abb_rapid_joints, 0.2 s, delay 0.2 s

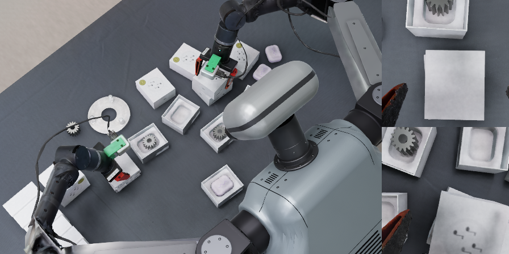R joints 31 141 -80 7 -68 -53, 444 -156 126, -11 38 -92, 94 34 2, 91. L joints -26 130 -77 -4 61 45, 432 232 92, -3 -43 -90, -100 5 1, 91. Camera -81 399 1390, 32 -28 -90, -66 -75 0
T_ROB_R: MoveAbsJ [31.2,141.4,-80.2,7.3,-68.4,-52.8], vmax, fine, tool0;
T_ROB_R: g_MoveTo 91.1;
T_ROB_L: MoveAbsJ [-26.2,129.6,-77.3,-4.5,60.9,45.0], vmax, fine, tool0;
T_ROB_L: g_MoveTo 91.5;

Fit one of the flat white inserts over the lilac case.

T_ROB_R: MoveAbsJ [32.5,139.4,-83.4,9.9,-66.6,-47.9], vmax, fine, tool0;
T_ROB_R: g_MoveTo 91.6;
T_ROB_L: g_MoveTo 91.3;
